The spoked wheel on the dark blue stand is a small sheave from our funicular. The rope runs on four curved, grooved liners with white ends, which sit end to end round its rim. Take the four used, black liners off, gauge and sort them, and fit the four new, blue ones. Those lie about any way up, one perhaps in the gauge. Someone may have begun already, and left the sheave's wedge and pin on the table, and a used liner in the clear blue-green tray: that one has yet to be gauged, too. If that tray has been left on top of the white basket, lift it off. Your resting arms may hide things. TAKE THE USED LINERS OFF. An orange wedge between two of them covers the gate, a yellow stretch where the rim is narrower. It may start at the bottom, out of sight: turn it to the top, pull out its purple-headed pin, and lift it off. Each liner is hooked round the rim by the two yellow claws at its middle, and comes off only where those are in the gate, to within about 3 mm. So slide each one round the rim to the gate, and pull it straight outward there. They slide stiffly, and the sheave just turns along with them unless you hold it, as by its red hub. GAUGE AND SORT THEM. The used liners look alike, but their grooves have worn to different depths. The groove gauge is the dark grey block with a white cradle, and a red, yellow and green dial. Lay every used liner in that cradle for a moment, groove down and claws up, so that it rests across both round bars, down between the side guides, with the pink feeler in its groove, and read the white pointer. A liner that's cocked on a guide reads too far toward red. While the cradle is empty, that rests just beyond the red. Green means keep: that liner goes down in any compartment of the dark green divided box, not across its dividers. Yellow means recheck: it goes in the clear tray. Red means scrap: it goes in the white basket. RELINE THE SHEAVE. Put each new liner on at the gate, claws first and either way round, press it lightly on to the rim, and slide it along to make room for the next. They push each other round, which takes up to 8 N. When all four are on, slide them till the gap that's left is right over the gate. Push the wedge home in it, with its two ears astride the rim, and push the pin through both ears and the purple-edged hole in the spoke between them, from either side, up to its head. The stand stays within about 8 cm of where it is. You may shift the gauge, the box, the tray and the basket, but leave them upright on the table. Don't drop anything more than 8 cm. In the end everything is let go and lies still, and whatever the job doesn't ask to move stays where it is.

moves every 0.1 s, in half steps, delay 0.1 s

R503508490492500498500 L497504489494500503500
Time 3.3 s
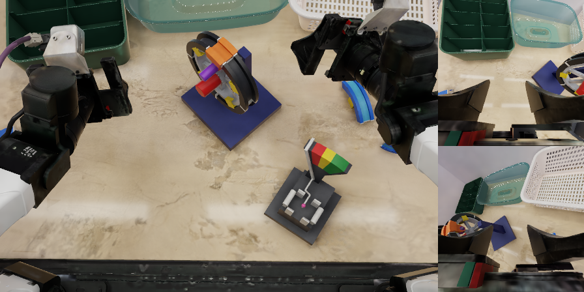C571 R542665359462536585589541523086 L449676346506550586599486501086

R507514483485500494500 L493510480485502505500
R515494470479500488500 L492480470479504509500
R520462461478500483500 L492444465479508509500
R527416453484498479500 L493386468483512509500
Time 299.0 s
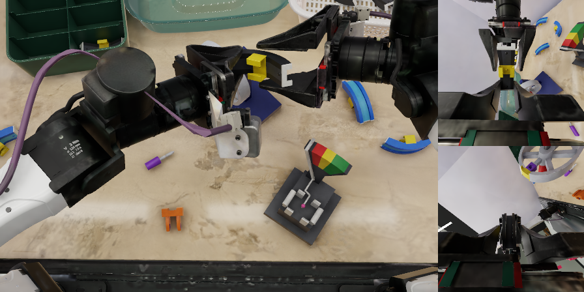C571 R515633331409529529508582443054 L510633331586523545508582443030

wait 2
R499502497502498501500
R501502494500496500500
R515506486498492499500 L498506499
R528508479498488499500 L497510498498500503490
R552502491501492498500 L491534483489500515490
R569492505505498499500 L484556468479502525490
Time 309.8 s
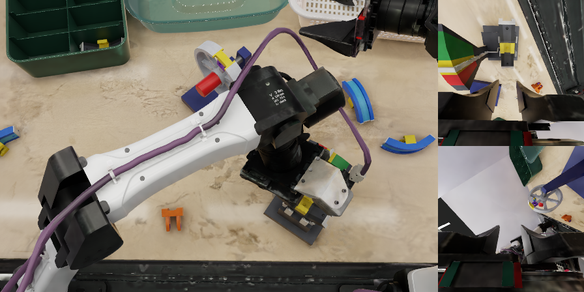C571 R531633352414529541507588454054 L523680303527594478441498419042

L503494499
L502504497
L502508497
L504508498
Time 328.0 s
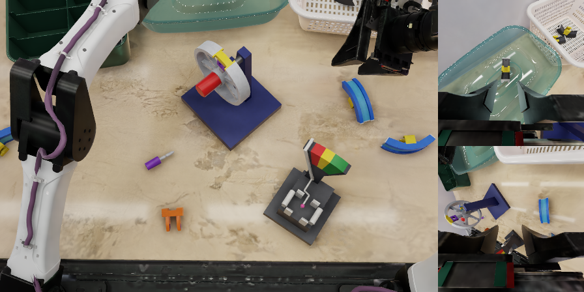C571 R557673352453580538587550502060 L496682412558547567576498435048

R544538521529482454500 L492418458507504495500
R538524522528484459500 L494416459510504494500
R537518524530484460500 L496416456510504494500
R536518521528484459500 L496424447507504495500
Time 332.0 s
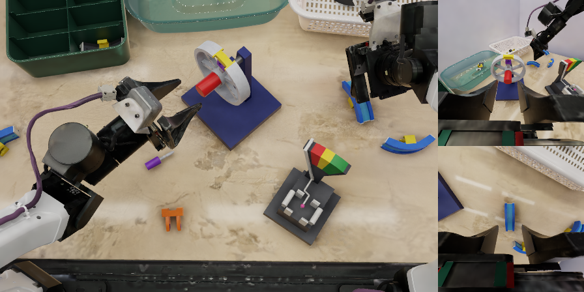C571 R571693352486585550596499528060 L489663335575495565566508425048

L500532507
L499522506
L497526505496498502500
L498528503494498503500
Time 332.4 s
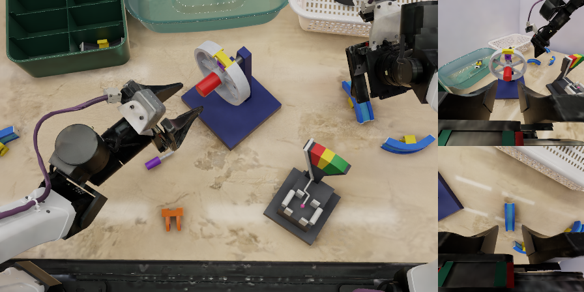C571 R571693352486585550596499528060 L490666335576496565566508425048

L498532503494498503500
L498538503491498504500
L496542502491498504500
L496534502493498505500
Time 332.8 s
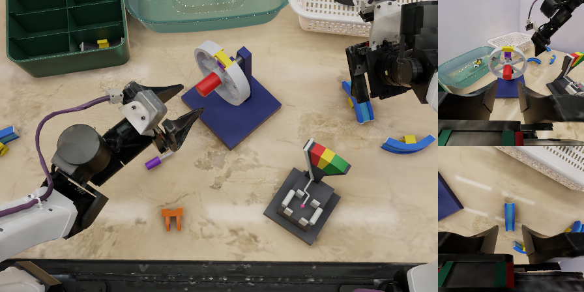C571 R571693352486585550596499528060 L490668335576497565565507425048

L496526502494498503500
L498518503
L498518503
L498518503
L496518502
L495518504
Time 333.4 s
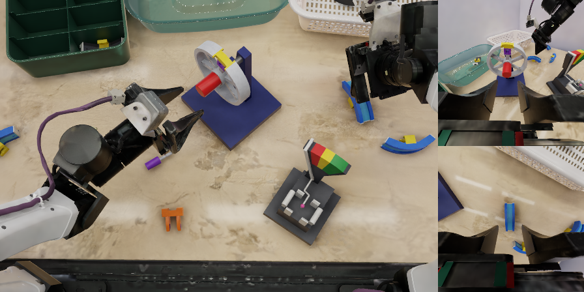C571 R571693352486585550596499528060 L490670335576499565565507425048

L496514502
L496510502
L497504501
hold
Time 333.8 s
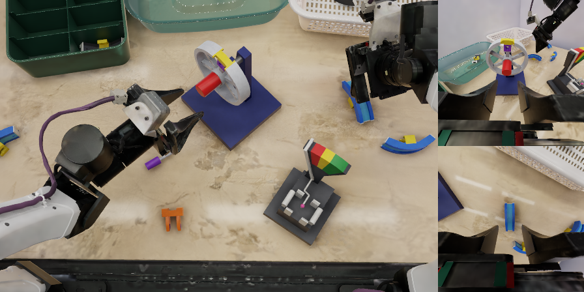C571 R571693352486585550596499528060 L490672336575501566566506425048

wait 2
R499502506503500502500
R499504513506500501500
R499520522509500501500
R497532529512502500500
R499544522509502501500
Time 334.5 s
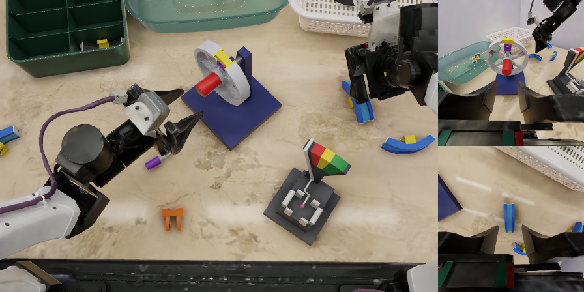C571 R571695352486585551596499528060 L490672335575501566566506425048

R497542517506500501500
R495530516
R497518517506500501500
R498508515506500501500
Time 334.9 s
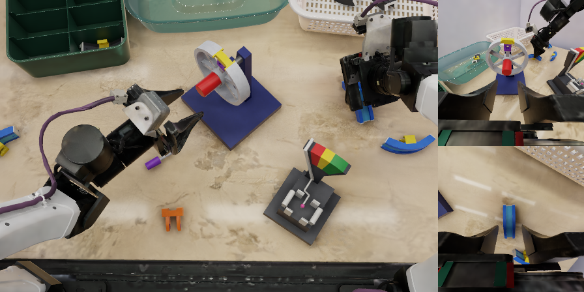C571 R571704353486585550596499528060 L490672335575501566566506425048

R497506512
R498508508502500501500
R498512503
R497514501
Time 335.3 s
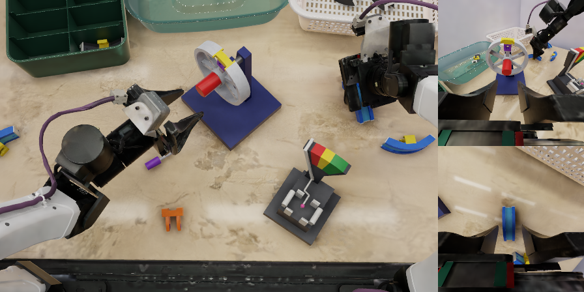C571 R571706353486585551596499528060 L490672335575501566566506425048

R497510501
R498506503502500501500
R496502507
R498500508
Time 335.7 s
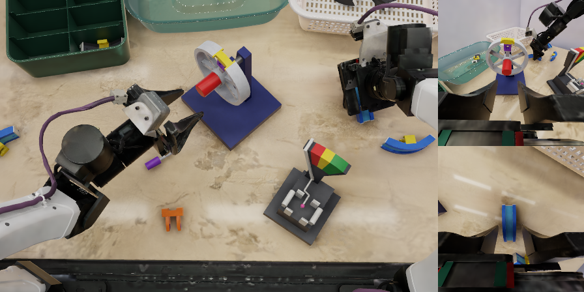C571 R571708352486586549596499528060 L490672335575501566566506425048

R498496508
R498496508
R496496507
R496496507
R497496505
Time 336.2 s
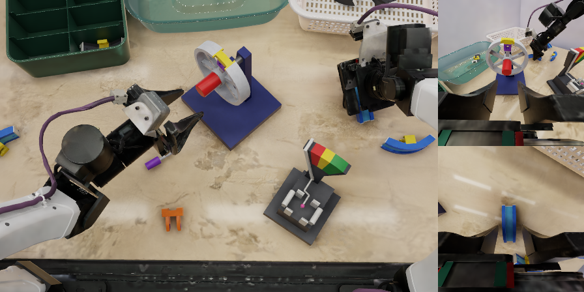C571 R571708352486586550596499528060 L490672335575501566566506425048

R498496503
R498498503
hold
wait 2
R497498501500500500460
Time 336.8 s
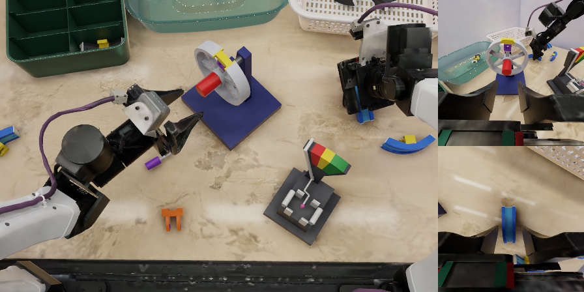C571 R571708353486585551596499528060 L490672335575501566566506425048

R497498501500500500460
R499498502500500500467
R502498501500500500487
R502498501500500500487
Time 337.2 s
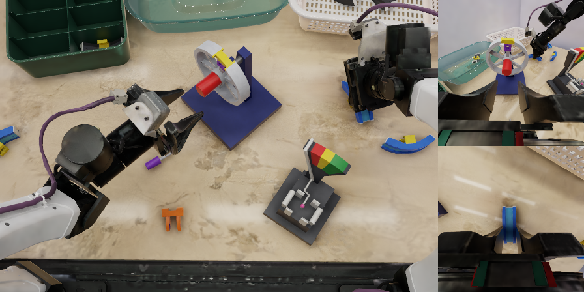C571 R571708353486585550596499528030 L490672335575501566566506425048

R502498501500502500487
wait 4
R502498497498500499490
R502496492496500500490
R502484485491500499490
R502472476487500499490
R502446485491500499490
R501422494498500499490
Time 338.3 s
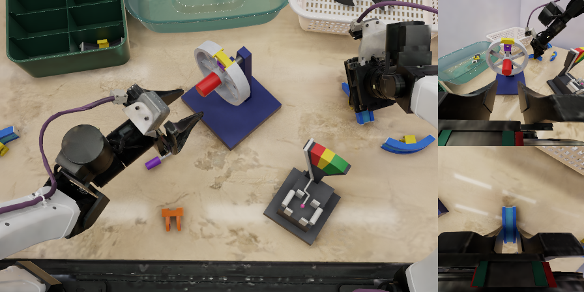C571 R571707352486587547596501528030 L490672335575501566566506425048

R499418495503498499490
R495418493504496500490
R479416484501490503490
R464412479496484502490
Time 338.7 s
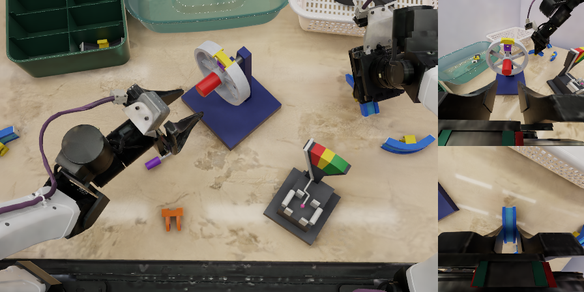C571 R570698353486587548596501528030 L490672335575501566566506425048

R441388482500478504490
R424368484503472506490
R417356484508470507490
R416352481508470507490
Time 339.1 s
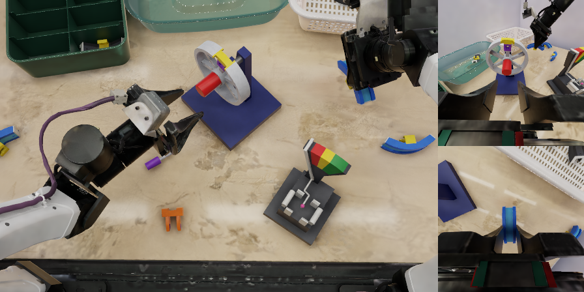C571 R562684354481586547594501535030 L490672335575501566566506425048

R416362477506470506490
R414370473504472505490
R405384473504474505490
R399400471502476504490
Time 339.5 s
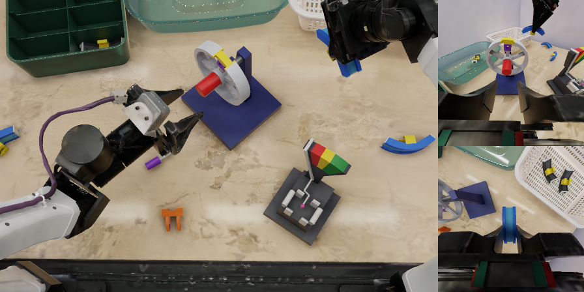C571 R551664356473582551589501545030 L490672335575501566566506425048

R403434472499480502490
R412460472496486500490
R424474475496492500490
R453482482
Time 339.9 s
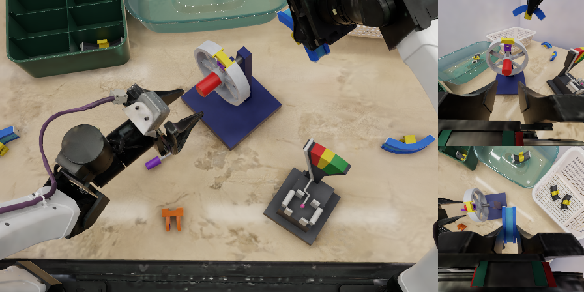C571 R531648354463577551582501558030 L490672335575501566566506425048

R451484485501498498490
R445484484503500499490
R430484485504498500490
R440486488
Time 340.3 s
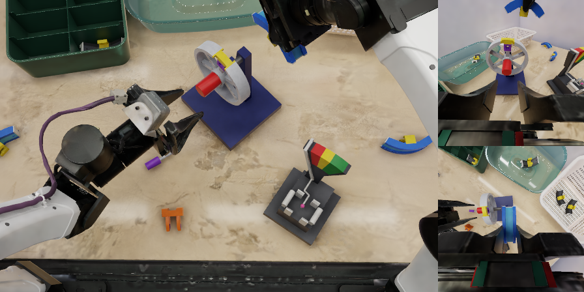C571 R521645351461577551580501560030 L490672335575501566566506425048

R450492487504498500490
R463498488
R466500487504500498490
R465500489
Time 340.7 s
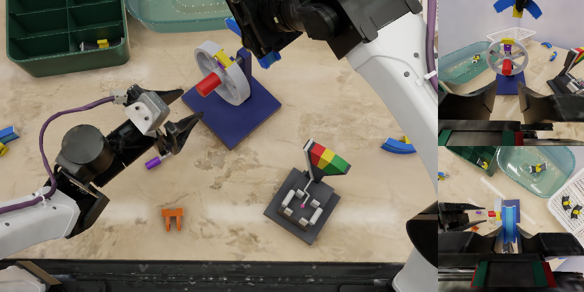C571 R512645349459576550578501563030 L490672335575501566566506425048

R471500495503498499490
R477498500
R482494503
R484492500506500501490
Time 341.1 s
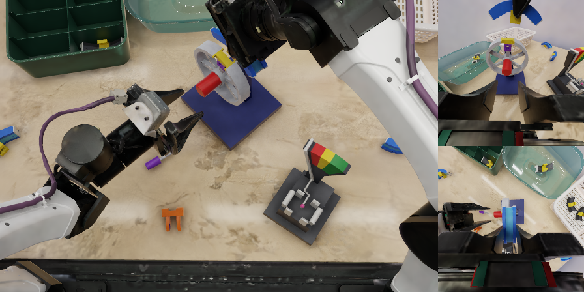C571 R508646346458577548577501564030 L490672335575501566566506425048

R483492497506498501490
R483492497506496501490
R484492500504498500490
R489492503
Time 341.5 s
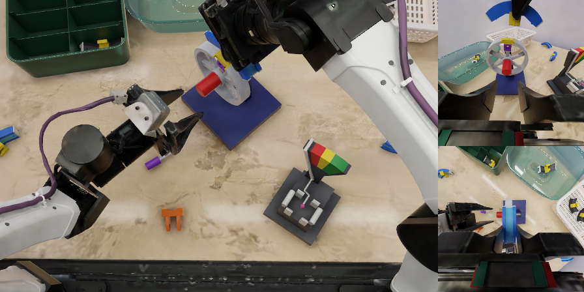C571 R505646345457577548576502565030 L490672335575501566566506425048

R493492505
R497494505
R499492506
R499492506
R499492506
R500492504
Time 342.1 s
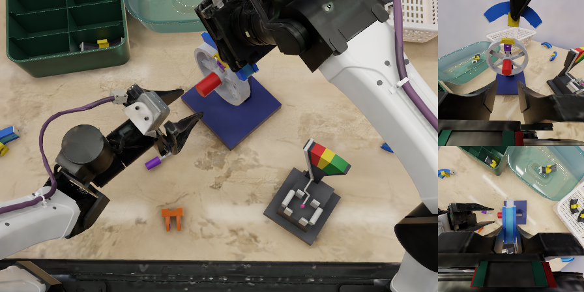C571 R504646345457577548576502565030 L490672335575501566566506425048

R498494503
R498494503
R498496503
R498496503
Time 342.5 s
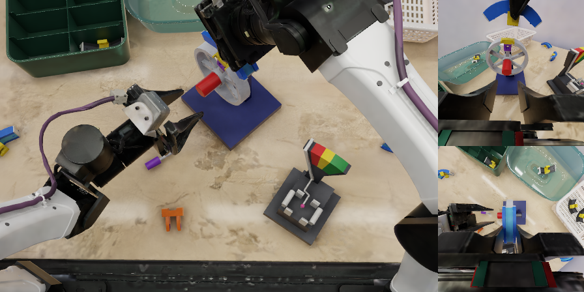C571 R504646345458577548576501565030 L490672335575501566566506425048

hold
hold
hold
hold
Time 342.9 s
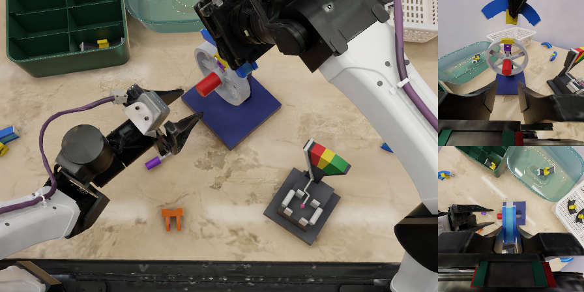C571 R504645346457576549576500565030 L490672335575501566566506425048

hold
L502498504503500502500
L505496507506498501500
L517498519507498504500
L526498531509496505500
L523498532507496504500
L530486531508498502500
L530480529509498501500
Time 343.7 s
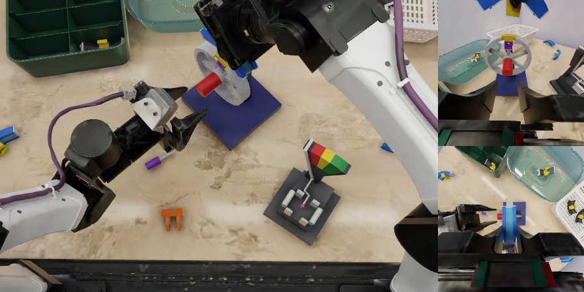C571 R504645346457576549576500565030 L491675338575503567566507425048

L532480528509500501500
L531486527507500500500
L523488520506500501500
L524486518507500500500
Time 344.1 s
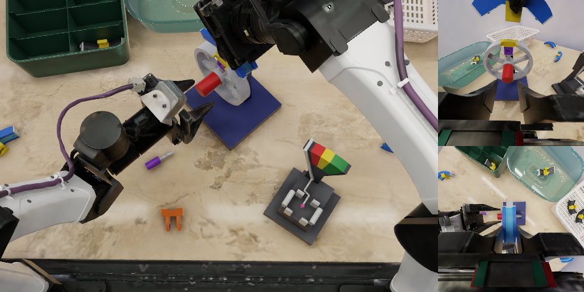C571 R504645346457576549576500565030 L494674341575502567566508426048

L524484518507500500500
L526486519507500500500
L522488517507500500500
L519486515507500500500
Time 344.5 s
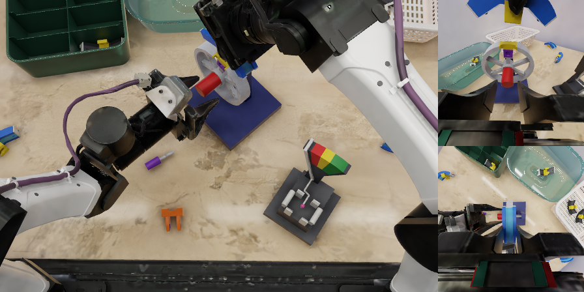C571 R504645346457576549576500565030 L497674343575502566566508425048

L516484512507500500500
L515482511507500500500
L515484511507500500500
L513486510507500500500
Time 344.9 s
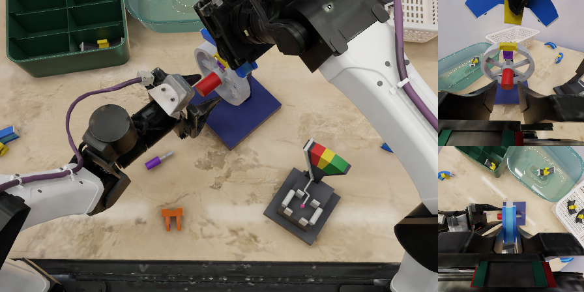C571 R504645346457576549576500565030 L497674343575502566566508425048

L514486508506500501500
L510488506
L504492505
L501498503
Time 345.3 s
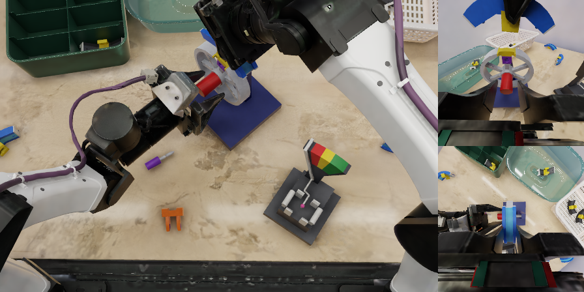C571 R504645346457576549576500565030 L499672344575500566566509425048

hold
hold
hold
hold
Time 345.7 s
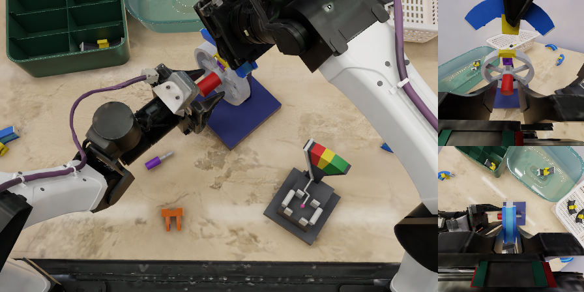C571 R504645346457576549576500565030 L499672345575500566566510426048

L500504500498500499461
L500504500498500499461
L500504500498500499472
L497502501498500499486
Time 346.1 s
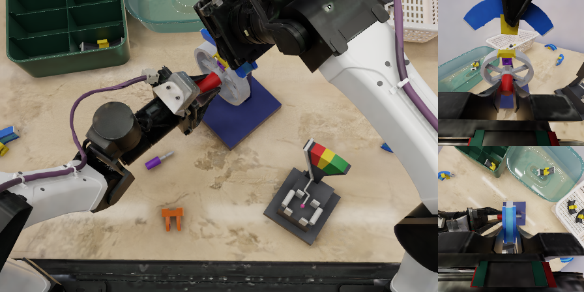C571 R504645346457576549576500565030 L499672344575500566566510425024

L497502501498500499486
L499504502498500499486
L497502501
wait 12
R498498503503500502490 L497502501502498504490
R493498508505500503490 L496502502506498506490
R492506509505500503490 L496502502508498507490
R492502509507500504490 L496502502508498507490
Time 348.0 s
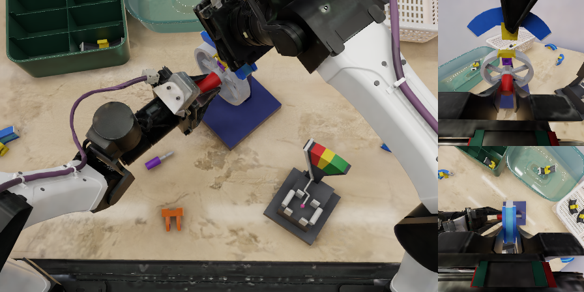C571 R504647346458577549576501565030 L499672344575500566566511425024

R493504508507500504490 L496502502508498507490
R494500506507500504490 L496504502506498506490
R498492503507500504490 L497504501506498506490
R500486500507500504490 L496502502504498505490
